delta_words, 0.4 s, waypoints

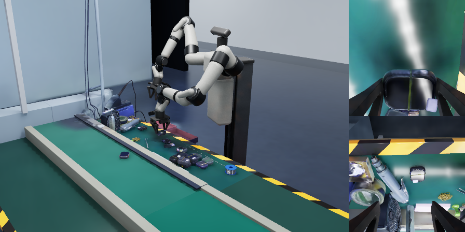R -136 660 2159, -24 95 -19, 64 1 -77, 56. L -82 794 1911, 2 100 1, 84 -2 55, 55. Camera 842, 0 34 94, 100 0 0

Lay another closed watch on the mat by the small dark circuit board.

R open 1 L left 10 down 15 away 9 ccw 2 tipleft 1 close 41
